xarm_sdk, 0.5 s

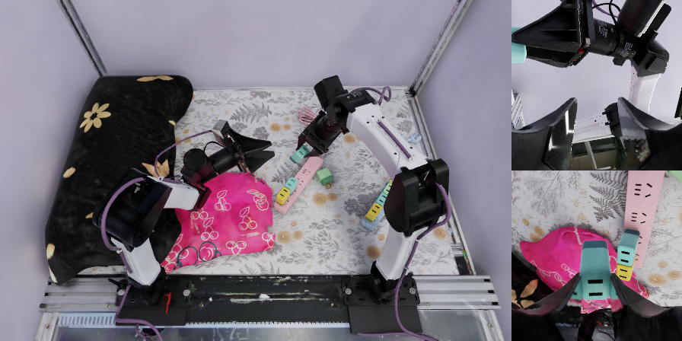R 361 -112 174, 27 24 -93, -59 -73 -36, 26. L 314 -4 249, 45 -87 19, 3 22 97, 43. Camera -178 19 964, 51 1 -86, 0 -100 -1
right.set_servo_cartesian([361.0, -112.0, 173.8, -159.1, -3.4, -40.4])
right.set_gripper_position(256)
left.set_servo_cartesian([314.3, -3.8, 249.1, 79.2, 7.5, 26.0])
left.set_gripper_position(423)

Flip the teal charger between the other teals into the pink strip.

right.set_servo_cartesian([352.0, -114.0, 126.8, -176.6, -10.8, -38.2])
right.set_gripper_position(123)
left.set_servo_cartesian([314.3, -2.9, 251.0, 78.7, 8.4, 25.7])
left.set_gripper_position(432)
